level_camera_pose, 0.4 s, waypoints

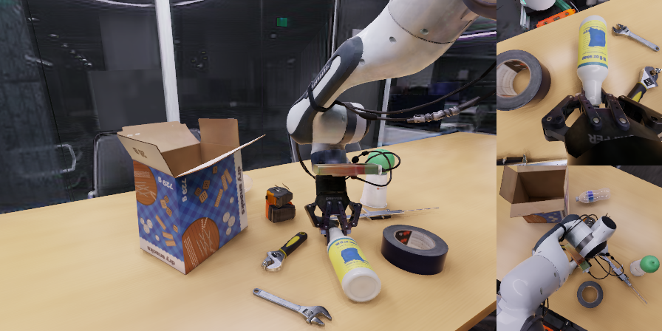R 205 372 555, 1 87 -50, -100 0 -2, 38. Camera 400, -1 30 95, 100 2 0
R551593389501587450400500498038

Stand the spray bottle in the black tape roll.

R555584389501591459400502503000
